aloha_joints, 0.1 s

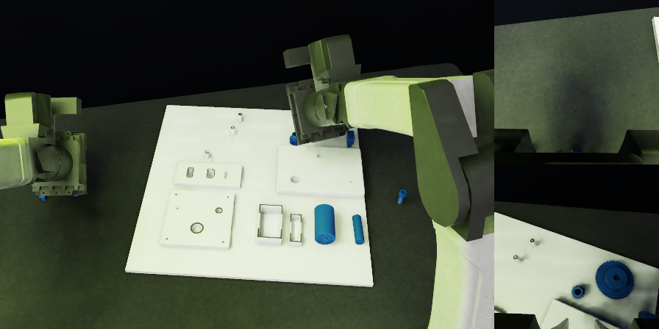R joints 4 111 73 -8 -1 -1, 481 -212 60, 70 7 -71, 10 -100 0, 31. L joints -4 116 71 -6 3 4, 474 205 19, 64 -11 -76, -17 -99 0, 31. Camera -131 12 717, 65 -12 -75, -19 -98 0
[-0.078, 2.016, 1.246, -0.098, 0.060, 0.064, 0.41, 0.074, 1.932, 1.272, -0.133, -0.014, -0.019, 0.41]

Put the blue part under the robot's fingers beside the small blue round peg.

[-0.078, 2.016, 1.246, -0.098, 0.060, 0.064, 0.42, 0.088, 1.936, 1.295, -0.148, 0.007, 0.002, 0.42]
